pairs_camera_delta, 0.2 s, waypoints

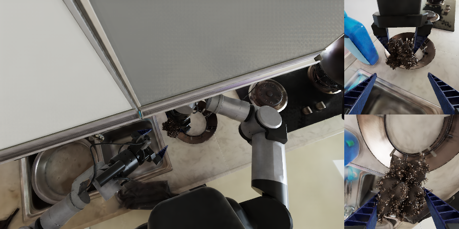R 15 51 848, -9 38 92, 69 69 -21, 76. L -62 106 783, 64 -44 63, 69 69 -21, 103. Camera 967, 0 -30 -95

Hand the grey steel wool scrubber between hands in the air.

R: rotation rx=+0.1 ry=+0.0 rz=+0.0 grip=-36 | L: position x=+14 y=-8 z=+13 rotation rx=+0.1 ry=+0.0 rz=+0.1 grip=+1
